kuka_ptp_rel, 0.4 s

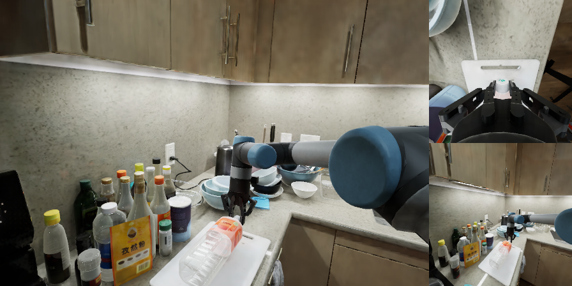R joints -193 -23 36 -95 -84 47, 852 -37 77, -11 14 -98, -87 -49 3, 30. Camera 270 449 524, 82 -53 -21, -54 -84 3

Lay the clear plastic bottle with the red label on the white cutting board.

PTP_REL {A1 0.01, A2 0.88, A3 0.52, A4 -1.40, A5 0.00, A6 0.01}
GRIP(0.0)
